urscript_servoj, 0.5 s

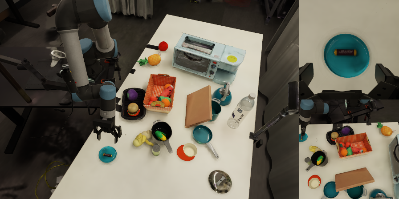R joints -237 -63 122 -177 -101 19, 398 -450 99, 10 -49 -87, -98 -20 0, 83. Camera 773 -769 1056, -23 55 -80, 92 38 0
servoj([-4.1376, -1.1023, 2.1358, -3.0934, -1.7544, 0.3261])
rq_move(6)

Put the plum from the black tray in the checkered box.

servoj([-3.9978, -1.2858, 2.2437, -2.8465, -1.6874, 0.2582])
rq_move(5)
